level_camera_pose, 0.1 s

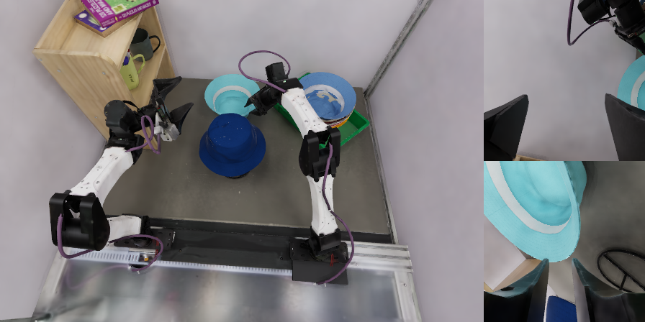R 36 809 664, -40 81 43, 56 58 -59, 25. L -169 592 541, 91 -13 39, 22 96 -19, 86. Camera 958, 0 88 47, 100 0 0
R509702416460581543556558441025 L458648385591487539522596481086

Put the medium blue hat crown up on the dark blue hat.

R509701416460581543556559442026
